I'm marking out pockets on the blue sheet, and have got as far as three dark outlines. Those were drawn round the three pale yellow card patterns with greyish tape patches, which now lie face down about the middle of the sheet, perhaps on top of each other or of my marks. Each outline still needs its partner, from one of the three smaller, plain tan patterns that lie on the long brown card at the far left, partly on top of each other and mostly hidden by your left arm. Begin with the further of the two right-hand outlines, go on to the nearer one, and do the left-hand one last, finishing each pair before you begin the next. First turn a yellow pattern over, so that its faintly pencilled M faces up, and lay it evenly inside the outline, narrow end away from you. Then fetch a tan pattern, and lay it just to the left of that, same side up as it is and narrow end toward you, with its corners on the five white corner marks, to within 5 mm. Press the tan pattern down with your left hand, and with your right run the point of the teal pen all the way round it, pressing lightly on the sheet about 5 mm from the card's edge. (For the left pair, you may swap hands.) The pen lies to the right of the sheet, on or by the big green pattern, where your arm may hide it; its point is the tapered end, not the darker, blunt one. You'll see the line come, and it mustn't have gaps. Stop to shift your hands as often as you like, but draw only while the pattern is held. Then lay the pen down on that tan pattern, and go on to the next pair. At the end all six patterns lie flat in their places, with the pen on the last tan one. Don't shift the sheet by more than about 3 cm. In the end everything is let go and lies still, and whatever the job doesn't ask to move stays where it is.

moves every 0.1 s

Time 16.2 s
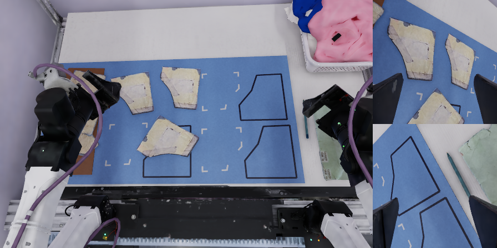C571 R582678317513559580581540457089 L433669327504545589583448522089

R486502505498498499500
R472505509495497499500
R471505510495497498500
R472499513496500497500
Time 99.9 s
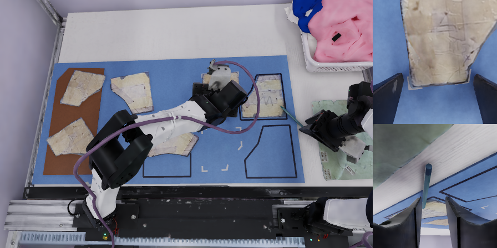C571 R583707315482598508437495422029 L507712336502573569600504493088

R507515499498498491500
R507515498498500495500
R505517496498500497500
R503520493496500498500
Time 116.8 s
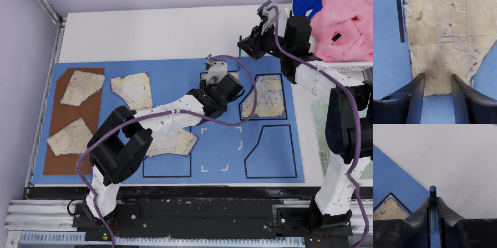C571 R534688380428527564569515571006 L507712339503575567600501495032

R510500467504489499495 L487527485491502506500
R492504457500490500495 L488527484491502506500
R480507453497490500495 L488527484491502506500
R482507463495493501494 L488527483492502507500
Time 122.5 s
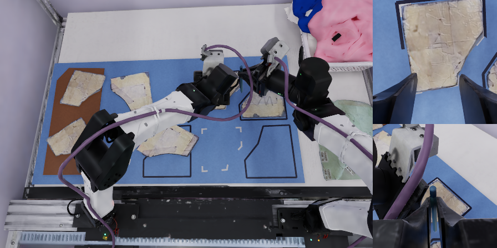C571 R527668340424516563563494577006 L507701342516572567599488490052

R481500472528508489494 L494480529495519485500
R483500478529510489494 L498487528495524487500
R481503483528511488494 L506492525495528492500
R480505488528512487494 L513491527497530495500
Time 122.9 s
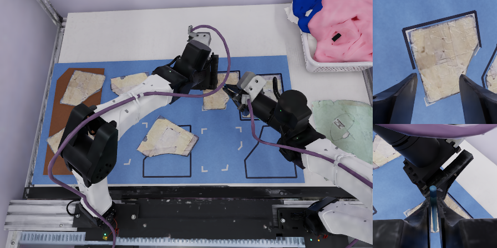C571 R516669330425506566562470573006 L503695353535572560594475475052

R478508496527512487494 L515502525497530502500
R475515502526513486494 L512520517495528510500
R486519506519512487494 L505529506493522512500
R486518512516512488494 L502531501493518514500
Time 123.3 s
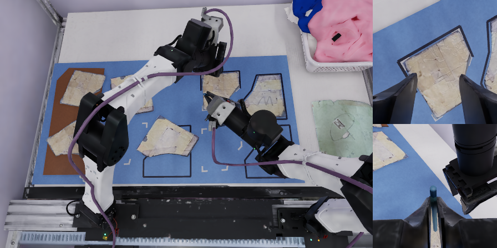C571 R504673327427501569559449563006 L508694361545573552587479455052

R485512518516511490494 L499529499493516514500
R478513523515510490494 L500526504495515514500
R474516526512507490494 L501529503495513515500
R477514526510506491494 L500532499494512516500
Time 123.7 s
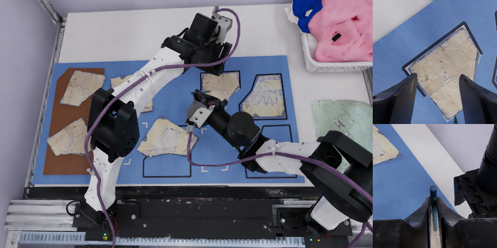C571 R495679333431500572556437554006 L509696365542578545582488445052

R483511527508505493494 L499533496493510516500
R487512523506505494494 L497531496494508515500
R493515519504504495494 L498529493495507513500
R497517515503503495494 L498527490495506512500
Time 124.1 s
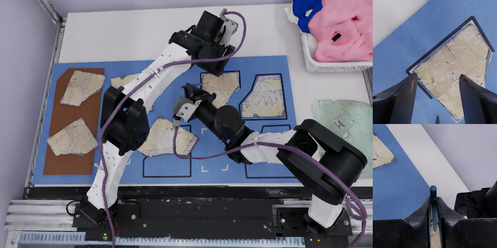C571 R489682339432499573554432550006 L508700366536584541580495440052

R500516513502503496494 L499525491496505510500
R501514511501503497494 L500523493497504508500
R502511511501503497494 L499523494497503507500
R503511511501503498494 L500522495497502507500
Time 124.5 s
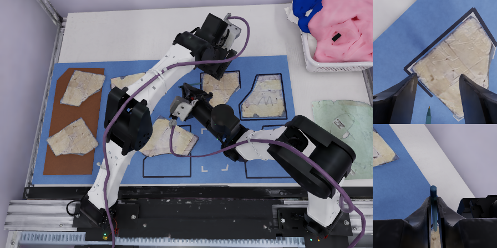C571 R487685341432500573553431549006 L508702364533586539578498438052

R503511511501503497494 L500522496497502507500
R503513511501502497494 L501522496497503506500
R504512510501502497494 L500521495497503506500
R505510508501502498494 L500519496497502505500
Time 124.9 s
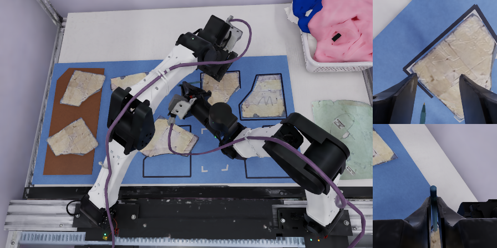C571 R487687343432500574552430549006 L508704364531587538577500437052

R506508506501502498494 L500517497497502504500
R505506504 L501516497497501503500
R505506504 L501516496497501503500
R505506504 L501516497497501503500
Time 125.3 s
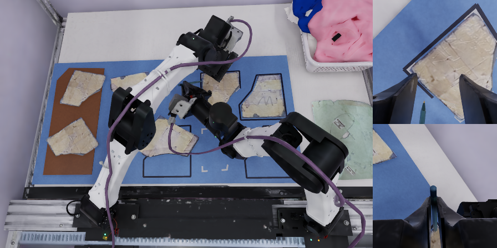C571 R487687343433500574553430548006 L508704364530588538577501437052

R504506503 L501515497498501503500
R503505502 L500511497
R502502501 L499504498
hold
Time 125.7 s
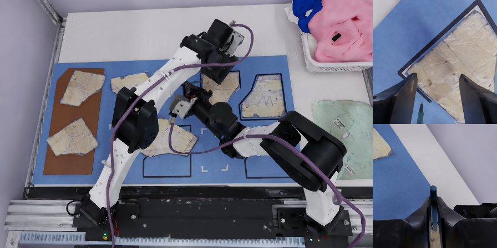C571 R488688344433500574552429547006 L509708363528589536577502436052

hold
hold
hold
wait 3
L500497501
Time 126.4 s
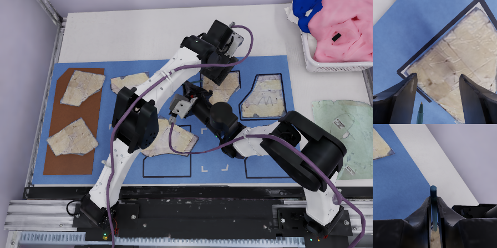C571 R488688344433500574552429547006 L508709363528589535577502436052

L501496502
L501495502
L501495502
L501495502
L501495502
L501496502
L501496502
L501496502
L501496502
R490509495499497497494 L500502501499500500500
R481516492498493494494 L499509500
R481516492498494494494 L499513499498500501500
R484512494499495495494 L499518498497500502500
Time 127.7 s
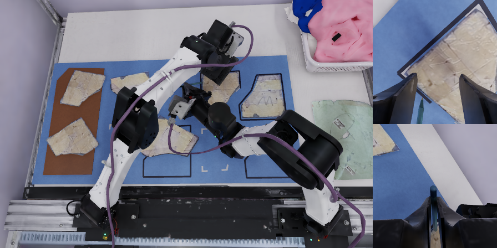C571 R487692344432504573549428549006 L508709363528589536577502436052

R487504495500496497494 L497522495495500503500
R489500496500496498494 L496526493494500504500
R490499497500497499494 L494531490493500505500
R490499497500497499494 L492536488491500506500
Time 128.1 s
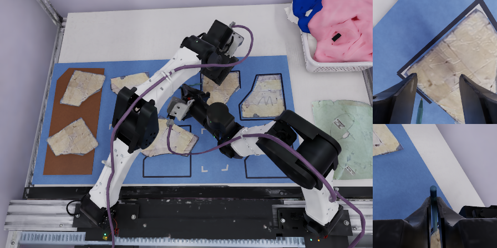C571 R486692344431504573548427550006 L508709363528589536577502436052

R492499497 L490539486490500507500
R494501497 L489542485489500507500
R500507500500498500494 L490537485490500507500
R504510503501499502494 L491532487491500506500
